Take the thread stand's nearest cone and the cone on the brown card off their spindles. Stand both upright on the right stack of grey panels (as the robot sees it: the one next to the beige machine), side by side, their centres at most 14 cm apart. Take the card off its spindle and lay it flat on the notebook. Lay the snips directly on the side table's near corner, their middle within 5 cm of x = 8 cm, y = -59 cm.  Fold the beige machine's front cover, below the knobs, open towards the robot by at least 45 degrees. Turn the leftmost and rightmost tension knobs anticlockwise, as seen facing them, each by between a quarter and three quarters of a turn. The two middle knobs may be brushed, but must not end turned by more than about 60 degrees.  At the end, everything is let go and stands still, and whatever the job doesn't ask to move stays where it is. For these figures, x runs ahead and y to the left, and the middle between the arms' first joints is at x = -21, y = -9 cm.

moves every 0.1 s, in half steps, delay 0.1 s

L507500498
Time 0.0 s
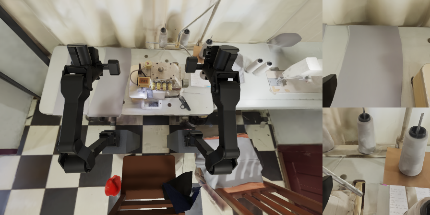C575 R555623343498552585600500502087 L440637341498567575600500503087

L524504494506504500500
L549506489513510499500
L572510480518514496500
L589514469522516493500
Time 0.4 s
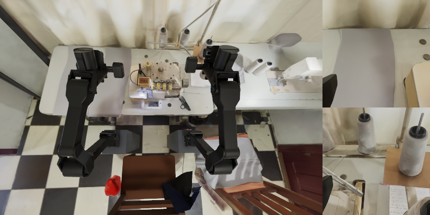C575 R555623343498552585600500502087 L449638339503561579600500496086

L599518458525520490500
L601520446527522485500
L599524435529524479500
L596530427526526476500
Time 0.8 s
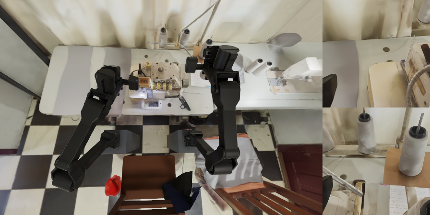C575 R555623343498552585600500502087 L469642329521544587598493481086

L585534423523526472500
L572534422520524469500
L559534424518522468500
L546534430513522471500
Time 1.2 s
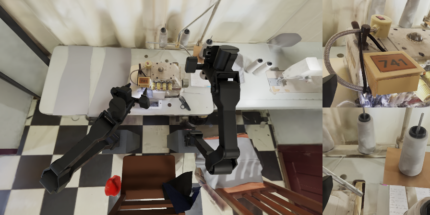C575 R555623343498552585600500502087 L484649313542524587590478462086

L533528442508520473500
L520522458505514481500
L514512475502508488500
L504504491
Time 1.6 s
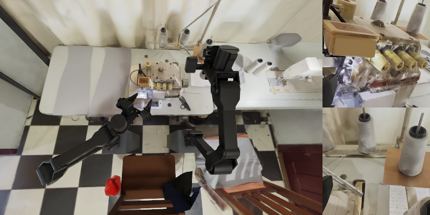C575 R555623343498552585600500502087 L489653304554513583582469452086

hold
hold
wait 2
L507506509503498499478
L513512518503496499478
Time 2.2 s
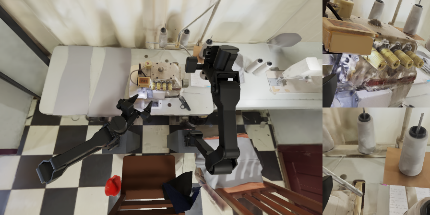C575 R555623343498552585600500502087 L489653304554511583581467452074

L516512521503496499491
L514512520503496499510
L514512520503496499476
L516510521503496497479
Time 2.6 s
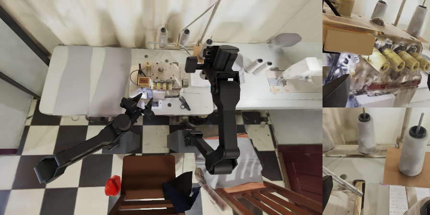C575 R555623343498552585600500502087 L493656308552510585582467454051

L516514521503496499493
L514512520503498499508
L516508521501498498484
L515506523501496498487
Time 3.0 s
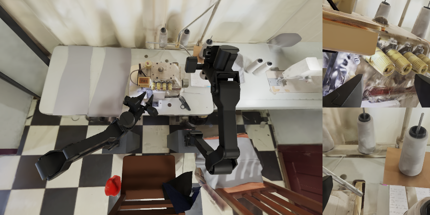C575 R555623343498552585600500502087 L495659313549509586583467456033

L516504525
L514504526503496499500
L516506525
L517504523503496499500
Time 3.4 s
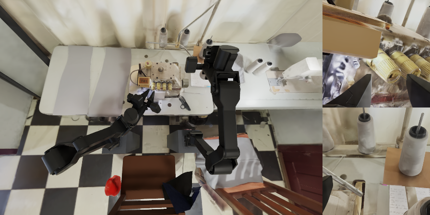C575 R555623343498552585600500502087 L499660318548508588584467457029

L511502515
L507500509
L503498503500502500485
L502498501500502500485
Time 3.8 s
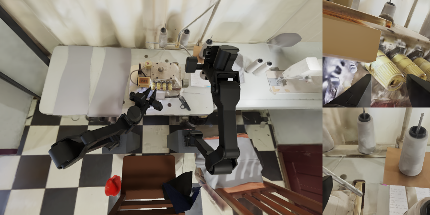C575 R555623343498552585600500502087 L500661320546507588585467458022

L502500501500500500493
L502498501500500500494
L500500500500500500494
L502498501500502500494
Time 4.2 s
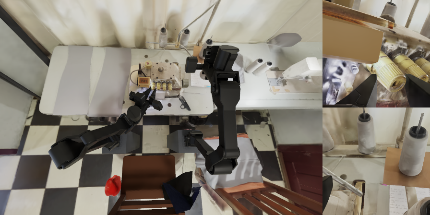C575 R555623343498552585600500502087 L500661320546507589585467459021

L503498499479500460504
L503498499458496420500
L503496499446496399500
L500498500448496399500
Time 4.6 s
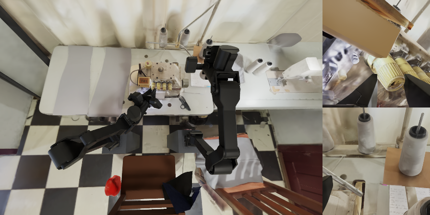C575 R555623343498552585600500502087 L500661320547508588562426473019

L499498502448494399500
L500498500447494401500
L497502501446494400500
L497500501447494401500
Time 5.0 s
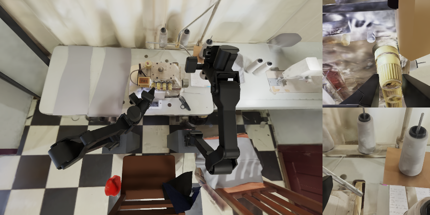C575 R555623343498552585600500502087 L500660319548506588499400508017

L498502499447496401500
L497504501446496400500
L497504501447494403500
L497504501445494402500
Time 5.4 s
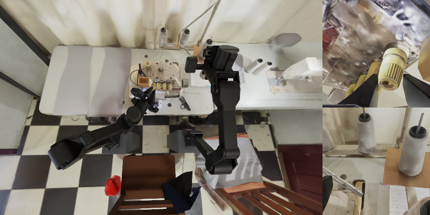C575 R555623343498552585600500502087 L500659319547505588437433538019

L499506502466496442514
L499504502488500481509
L500506500
hold
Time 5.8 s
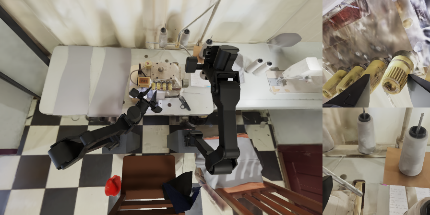C575 R555623343498552585600500502087 L500660320547506588422457545025

hold
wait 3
L495502490
L489500479500502500500
L486498474500504500500
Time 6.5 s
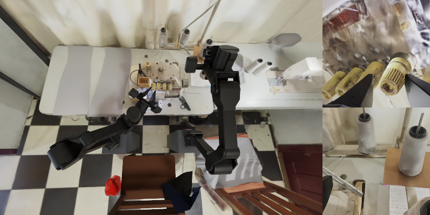C575 R555623343498552585600500502087 L499661318547508588422457546026

L491496484
L489450483502502501500
L487404478502504501500
L482400474500504500523
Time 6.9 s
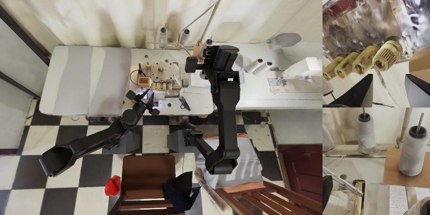C575 R555623343498552585600500502087 L497653314549508587424457548026

L478418479500502500523
L477426481501500498532
L477428481503502499519
L485454488503502499511
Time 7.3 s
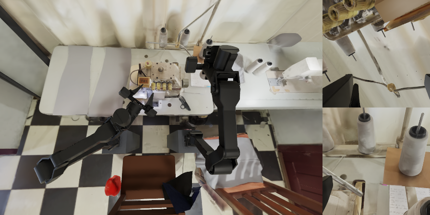C575 R555623343498552585600500502087 L493637310550508586424457548074

L493482495
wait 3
L500496500
hold
hold
L500496500
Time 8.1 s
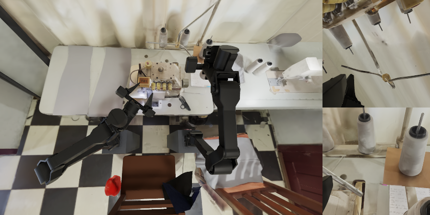C575 R555623343498552585600500502087 L492635309551507586424457548071

hold
L497498503499498502500
L485498511502492505500
L473494522505486510500
L458494533506482517500
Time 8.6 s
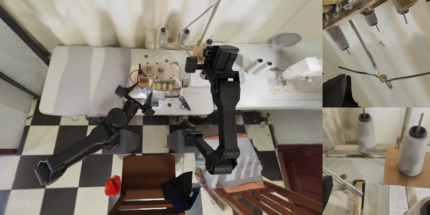C575 R555623343498552585600500502087 L489634311547507588423454544071

L442490540509476521500
L427486545510470525500
L414482547508464531500
L398480543506460534500
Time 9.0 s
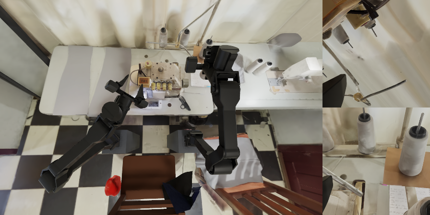C575 R555623343498552585600500502087 L475631320527507596425439526071

L387482539505458538500
L377482533503456542500
L368480521499454542500
L364480509495452543500
